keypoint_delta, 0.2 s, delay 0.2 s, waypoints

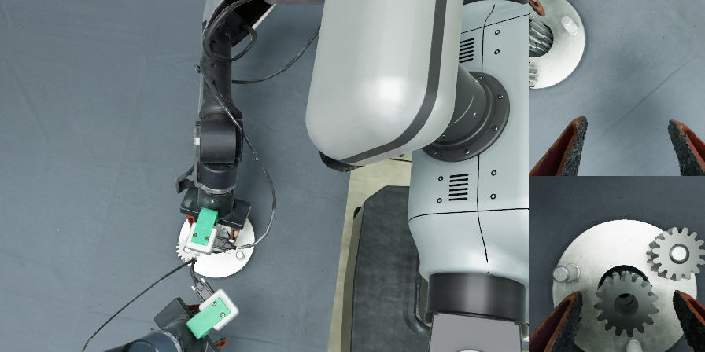R -86 935 199, -12 91 -40, -96 0 28, 60. L -87 877 35, 34 90 26, 63 0 -78, 55. Camera 991, 0 95 31, 100 0 0

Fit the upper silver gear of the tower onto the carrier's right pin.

R500505498497500501505500498 L500500500499500499498501499
